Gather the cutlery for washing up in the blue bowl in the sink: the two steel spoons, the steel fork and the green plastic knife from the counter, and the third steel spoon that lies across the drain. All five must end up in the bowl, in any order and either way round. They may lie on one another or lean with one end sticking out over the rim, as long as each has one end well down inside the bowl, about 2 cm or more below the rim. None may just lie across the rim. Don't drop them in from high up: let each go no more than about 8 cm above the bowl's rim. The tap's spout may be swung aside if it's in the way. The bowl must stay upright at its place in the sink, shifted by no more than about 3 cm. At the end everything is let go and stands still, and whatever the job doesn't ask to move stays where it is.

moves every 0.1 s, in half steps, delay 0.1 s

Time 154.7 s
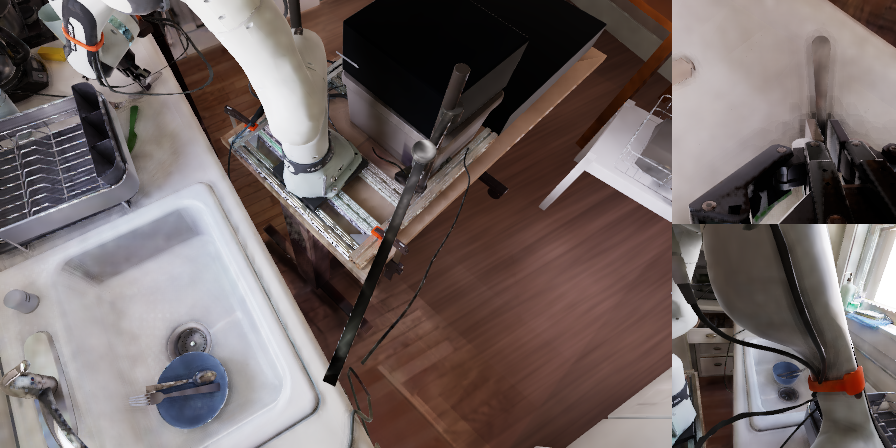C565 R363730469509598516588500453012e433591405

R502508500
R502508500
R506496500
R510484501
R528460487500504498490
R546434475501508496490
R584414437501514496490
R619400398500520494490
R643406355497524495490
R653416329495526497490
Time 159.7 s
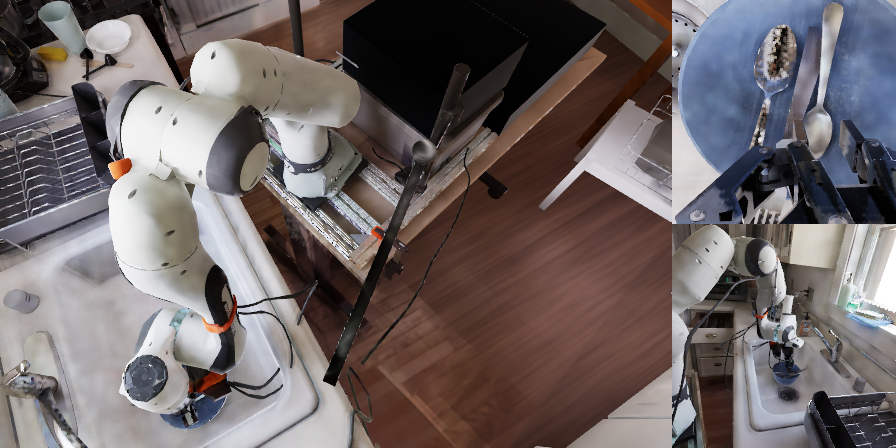C565 R415761259488599495551502414031e453612332

R499492504
R499492504
R499492506
R499492506
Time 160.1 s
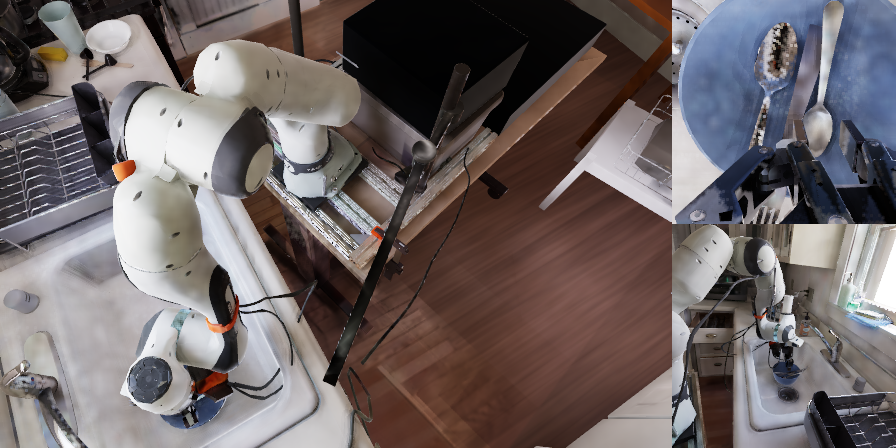C565 R415761259486599496551504414031e455612332

R502494507
R504498507
R504500507
R504500509
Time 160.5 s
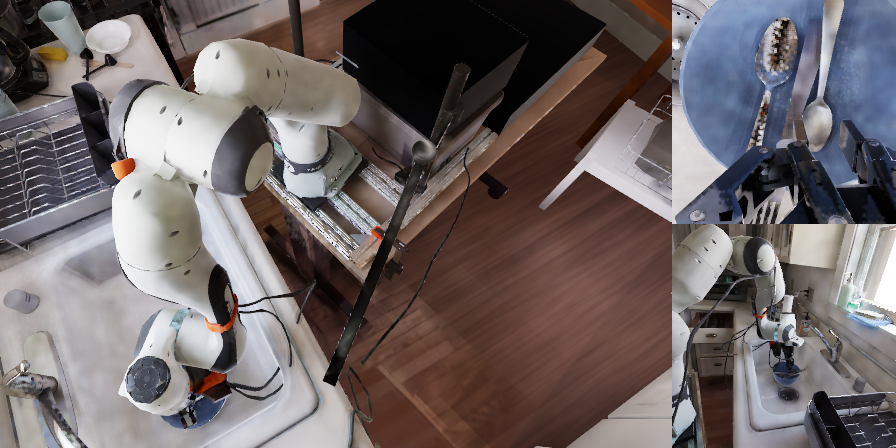C565 R415760258486599496551504414031e455611332

R504500507
R505498505
R503498503
hold
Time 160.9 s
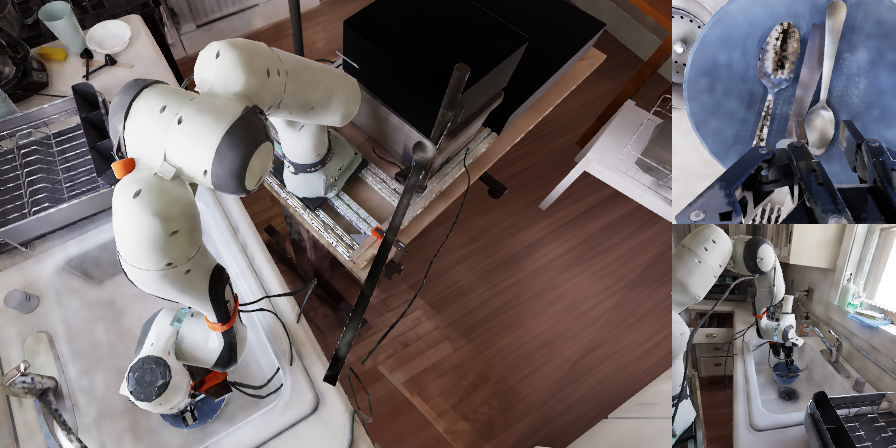C565 R415760259486599496551504414031e455611332

hold
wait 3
R501490502
R502478509500502498500
R502452532501506496500
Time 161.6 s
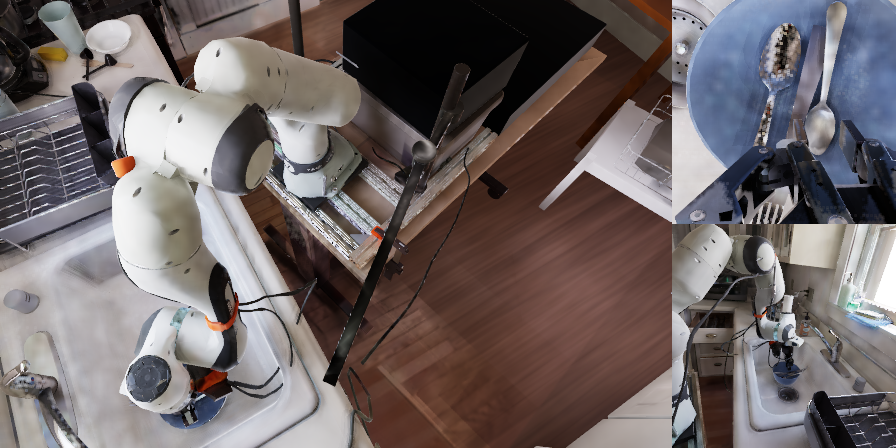C565 R415759259486599496551504414031e455611333

R503428552502510492500
R504406596503520488500
R506392631504528483500
R507394665505536479507
